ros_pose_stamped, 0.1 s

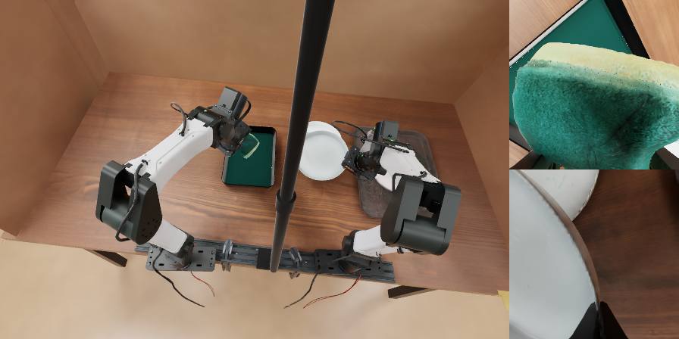R 298 -271 104, 40 20 -89, -37 -86 -36, 2. L 328 93 198, 48 -19 -85, 65 -57 50, 49. Camera -185 49 870, 52 -1 -86, 2 -100 2
right_pose: {position: {x: 0.2985, y: -0.2705, z: 0.1038}, orientation: {x: -0.948, y: 0.221, z: -0.176, w: 0.148}}
right_gripper: {position: 0.0022}
left_pose: {position: {x: 0.3275, y: 0.0927, z: 0.1979}, orientation: {x: 0.868, y: 0.418, z: 0.182, w: 0.200}}
left_gripper: {position: 0.0486}

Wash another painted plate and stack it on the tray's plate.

right_pose: {position: {x: 0.3066, y: -0.2986, z: 0.1138}, orientation: {x: -0.946, y: 0.211, z: -0.176, w: 0.173}}
right_gripper: {position: 0.0000}
left_pose: {position: {x: 0.3275, y: 0.0926, z: 0.1979}, orientation: {x: 0.868, y: 0.418, z: 0.182, w: 0.200}}
left_gripper: {position: 0.0442}
